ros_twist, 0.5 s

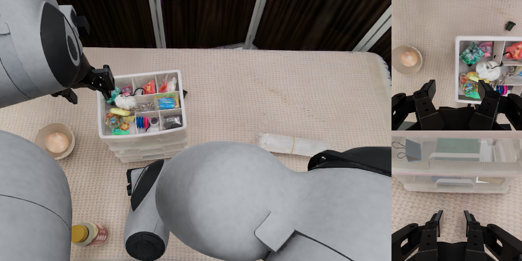R 315 101 42, 56 11 -82, 16 -99 -2, 30. L 442 221 284, 0 -1 -100, 15 -99 1, 65. Camera 147 -21 841, 36 1 -93, 2 -100 0

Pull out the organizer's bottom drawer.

right_twist: {linear: {x: 0.000, y: 0.001, z: -0.001}, angular: {x: 0.00, y: 0.00, z: -0.01}}
right_gripper: {position: 0.030}
left_twist: {linear: {x: 0.002, y: -0.003, z: -0.001}, angular: {x: -0.01, y: 0.01, z: 0.01}}
left_gripper: {position: 0.065}
